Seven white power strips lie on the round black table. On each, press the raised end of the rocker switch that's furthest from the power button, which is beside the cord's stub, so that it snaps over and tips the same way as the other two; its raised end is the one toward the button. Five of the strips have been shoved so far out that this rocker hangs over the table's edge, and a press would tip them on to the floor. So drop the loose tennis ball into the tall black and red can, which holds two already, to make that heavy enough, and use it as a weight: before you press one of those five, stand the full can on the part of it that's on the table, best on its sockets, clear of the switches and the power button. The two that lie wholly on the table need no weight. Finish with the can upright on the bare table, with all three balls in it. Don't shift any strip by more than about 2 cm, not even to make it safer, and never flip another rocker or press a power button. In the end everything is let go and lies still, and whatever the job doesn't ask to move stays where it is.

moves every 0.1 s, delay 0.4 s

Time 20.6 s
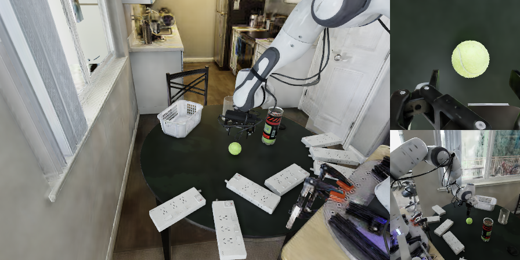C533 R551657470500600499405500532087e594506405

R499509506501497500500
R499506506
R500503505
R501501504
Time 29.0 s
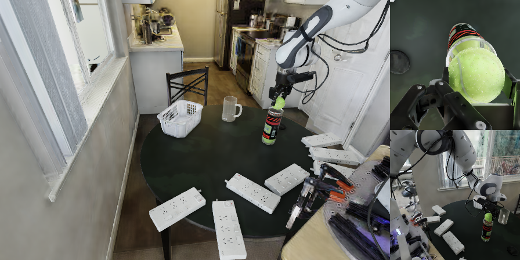C533 R604623497500600500413500450064e628486407

R501499498
R501500498
R501500498
R501500498
R500500498
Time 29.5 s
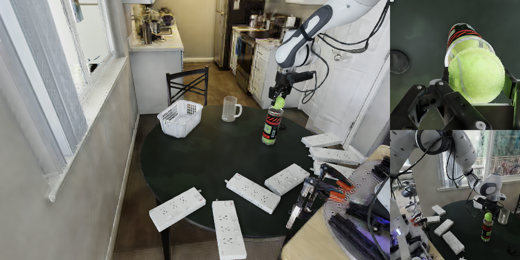C533 R603622497500600500413500450064e628486407

hold
hold
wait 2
R500505501
R500509501
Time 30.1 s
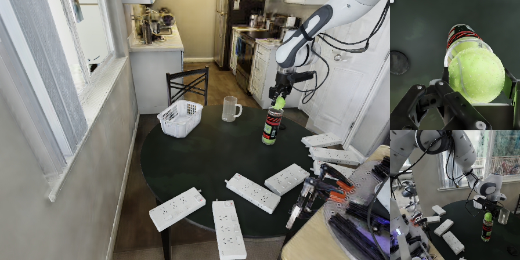C533 R604622497500600500413500450064e628485406

R500512502
R499511503
R499513504
R498515505
R498517506
R497518507
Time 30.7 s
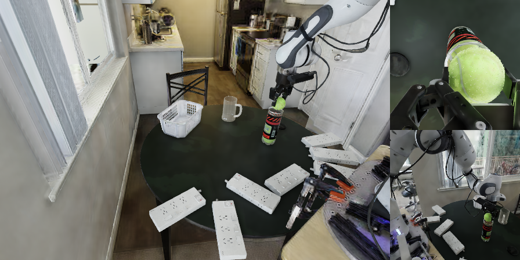C533 R604623496501600499413500450064e627485406

R497516508501500501524
R497513508502500501524
R497510510502500501524
R497509510502500501517
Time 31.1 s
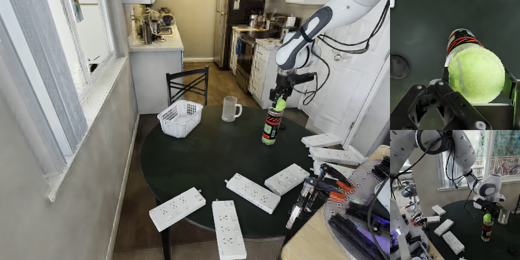C533 R605624495501600498413500450064e627486407

R497509510502500501508
R497509510
R497509509
R498507507
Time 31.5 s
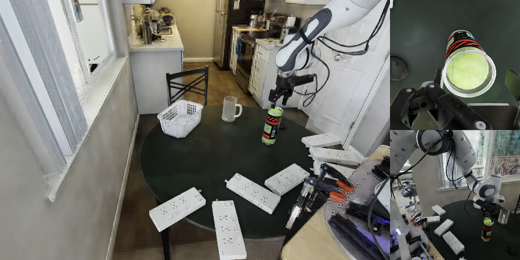C533 R605626495501600498413500450083e627487407

R499505505
R499502503
hold
R500498500
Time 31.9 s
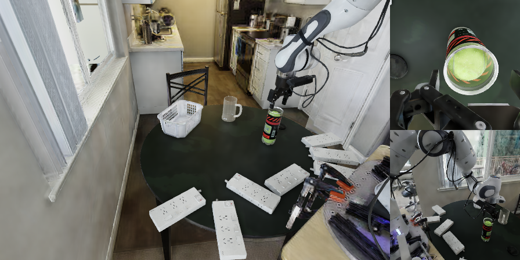C533 R604627496500600500413500450087e627488408

R501498499
R501498498
R501498498
R501498498
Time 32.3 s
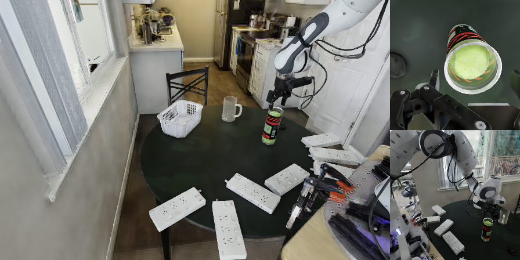C533 R604629497500600500413500450087e627489409

R501498498
R501498498
R501498498
R501498498
R500498498
R500498498
R500498498
R500499498
R501499498
R501499497
R500499497
R501506497
R501513498
R501520499
R500526501
R499531504
R497533507
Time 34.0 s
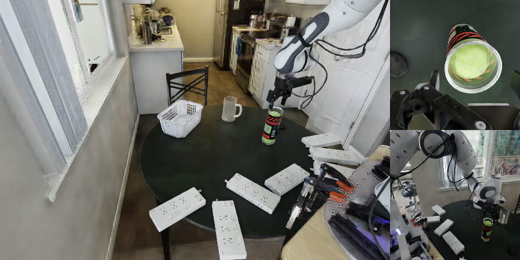C533 R604628497500600500413500450087e627489409

R497527510
R496519512
R497513513
R497509513
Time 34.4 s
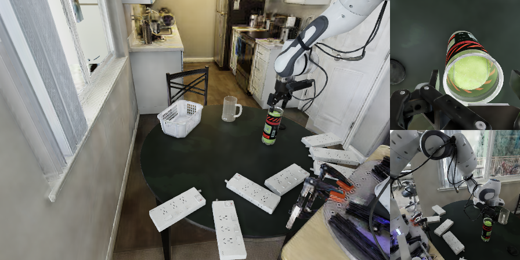C533 R605633495501600498413500450087e627491410

R497508513
R497509512
R497509510502500501460
R498508507501500501460
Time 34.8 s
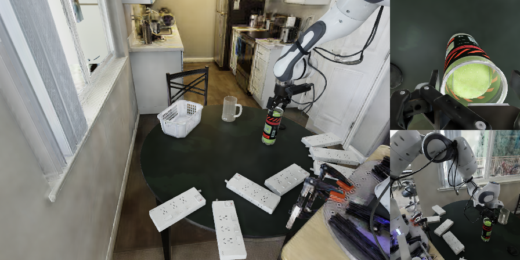C533 R605636494501600498413500450087e627494411

R499505504500500501460
R500502502500500500460
R500502500500500500460
R500502499500500500460
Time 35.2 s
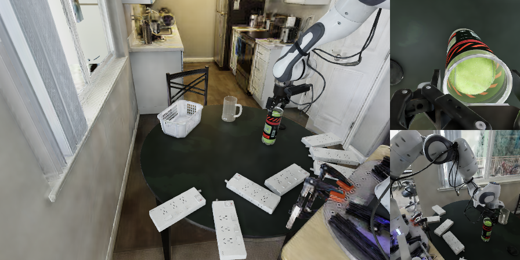C533 R604638497500600500413500450080e626495411

R500502499
R500502499
R500502499
R500502499
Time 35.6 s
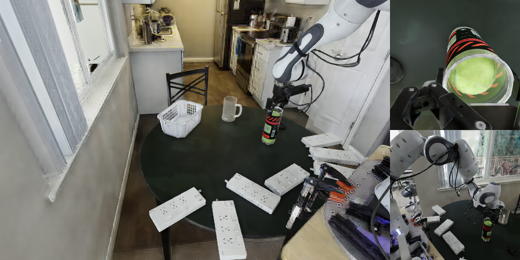C533 R604638498500600500414500450075e626496412

R500490499500498500490
R500478499500495500490
R507457495499489500490
R513436491499484500490
R525433483499483500490
R535438472499482499490
R542449462498483499490
R544464455497484499490
R543473454498485500490
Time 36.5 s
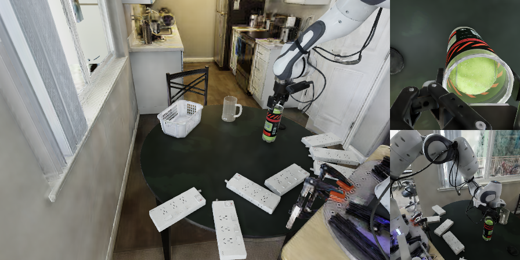C533 R605633500500600501419501441075e628493411

R542478455499485500490
R529479464500489500490
R529479465500489500490
R529479466500488500490
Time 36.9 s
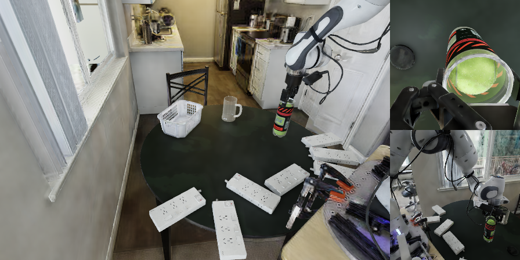C533 R617623495501600501430501428075e634484406

R534478465501487501490
R528479470501490501490
R530479469501490500490
R531479468501488500490
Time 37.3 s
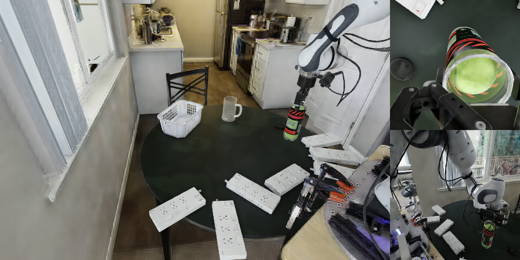C533 R629623487502600499439501420075e640479402

R534479465501487500490
R527479470501490500490
R529479469501490500490
R530479469501489500490
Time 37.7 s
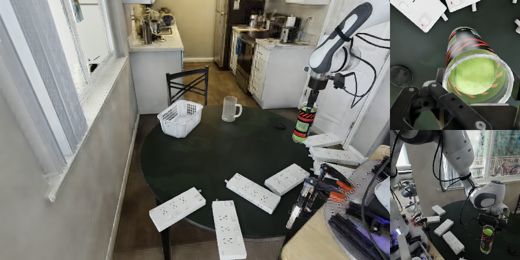C533 R639623482501600499448500414075e645476399

R534479466501487500490
R527480471501490500490
R527483471502489500490
R524485473502489500490
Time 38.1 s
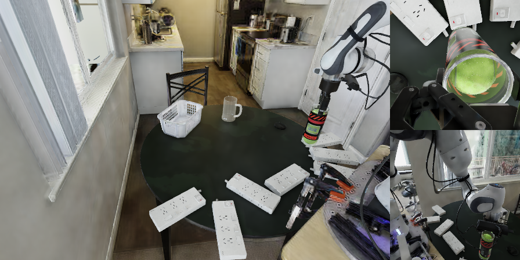C533 R650623475501600500459500409075e650474396

R522487473501489500490
R520487475501490500490
R515486479501492499490
R509489484502493499490
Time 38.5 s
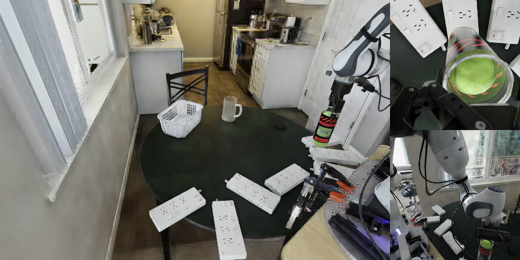C533 R660623470501600500468500405075e654472393

R503491487502495499490
R500493489501496500490
R501495490501497500490
R502497491501497500490
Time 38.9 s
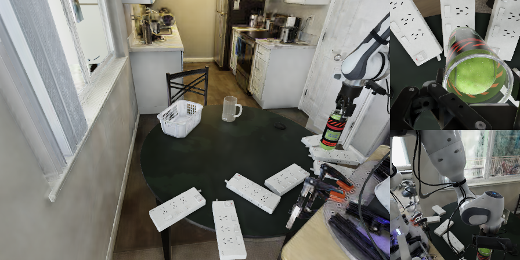C533 R667625465501600500477500403075e658472391

R503498492
R503499492501498500490
R503497493
R502494494
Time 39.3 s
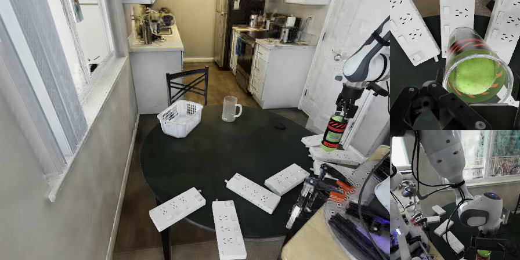C533 R667626464501600500481501402075e659473391

R502491496
R501489496
R501488497
R501488497
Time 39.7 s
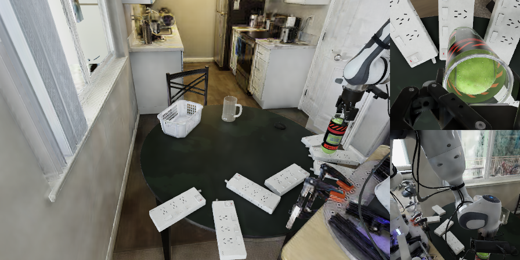C533 R668629463501600500482500402075e659474392

R501489496
R500489495
R499491495
R498493495
R498496497
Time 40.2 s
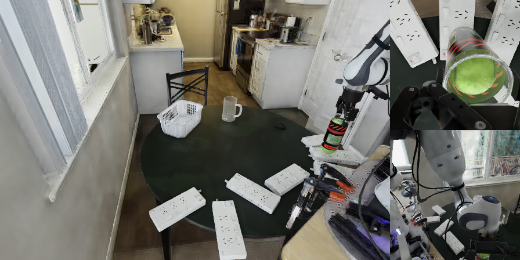C533 R668629463501600501483501402075e660474392

R498499498
hold
R500502501
R500502502
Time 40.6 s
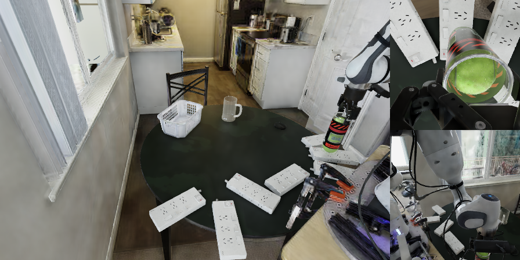C533 R668626462502600501483502402075e659472390

R501502502
R501502502
R501502502
R500502502
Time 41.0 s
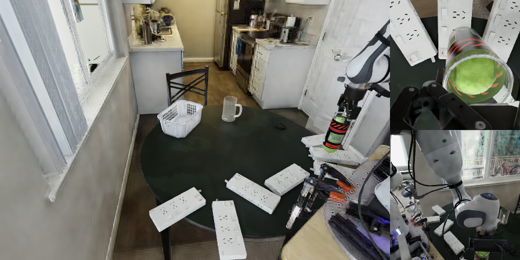C533 R668626461502600501483501401075e659472390

R500502502
R500502502
R501509504
R502516506
R503519507499501501490
R503521507
R504520507
R504519507499501501490
R504514506
R503510505
R503506504
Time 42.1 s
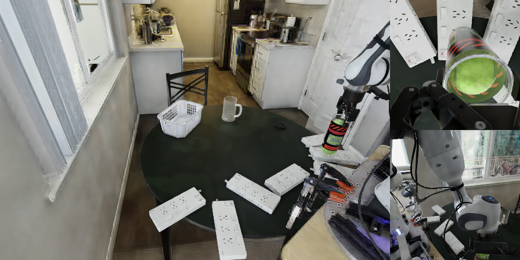C533 R668629462500600500482500402075e660474392

R502506502
R502506502500500500514
R502506501500500500512
R501506501500500500512
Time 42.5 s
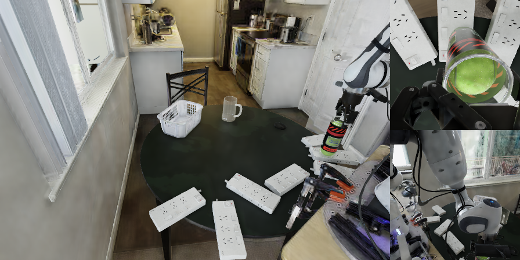C533 R668632463500600500482500402075e661476393

R501505501500500500507
R499502500
hold
R498497500
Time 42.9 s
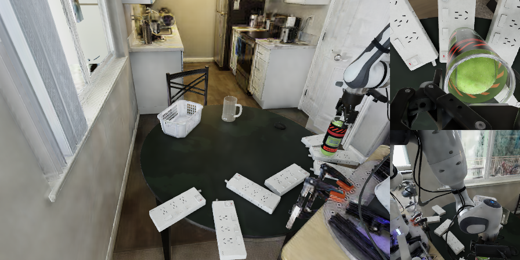C533 R669632463500600500481500402084e662477394

R499497499
R499497499
R500497498
R500497498
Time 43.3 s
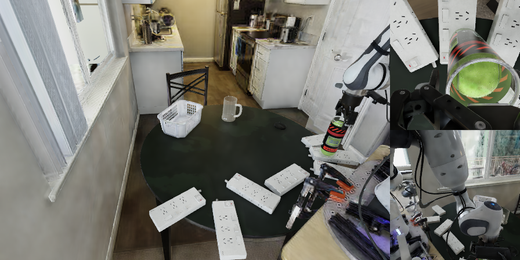C533 R669634464499600500481500402087e662478395

R511496496500500501500
R521495494500500503500
R534495492500500505500
R543495490501500507500
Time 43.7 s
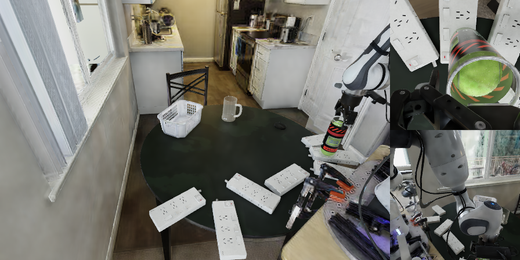C533 R669634464500600500482500402087e662478395

R543495490501500508500
R540505495501500510500
R536515500500500512500
R529521506501500512500
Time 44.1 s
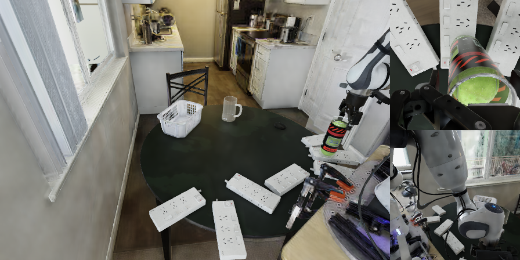C533 R675633463498600501482501402087e665478393

R518534514501500513460
R509543520502500514460
R502547523502500514460
R498551525502501513460
